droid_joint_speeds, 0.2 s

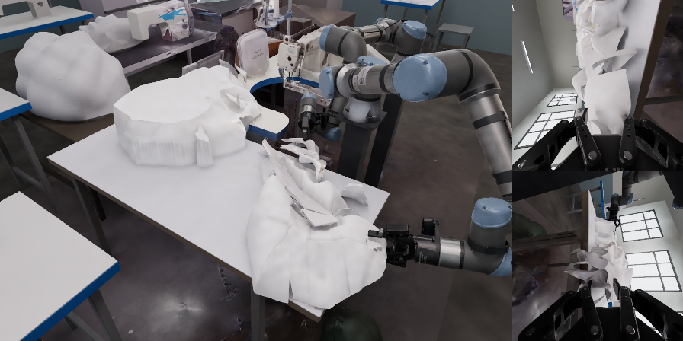R joints -17 -176 -76 59 131 -93, 179 444 10, -41 90 -16, 2 19 98, 46. L joints 55 -157 -64 -123 43 259, -255 878 63, 96 22 -18, -18 -3 -98, 61. Camera -351 1600 810, 44 -66 -61, -83 -56 1

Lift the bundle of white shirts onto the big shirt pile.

[-0.02, 0.05, -0.06, -0.04, 0.00, 0.00, 0.91, 0.00, 0.20, -0.20, 0.20, 0.03, -0.13, 0.76]
